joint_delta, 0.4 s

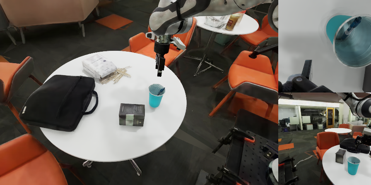R joints -8 46 -15 -85 21 118 -64, 637 -194 195, -12 20 -97, -51 83 23, 88. Camera 396 462 739, 32 -62 -71, -85 -52 7

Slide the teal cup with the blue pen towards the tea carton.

R495535505513510521497447
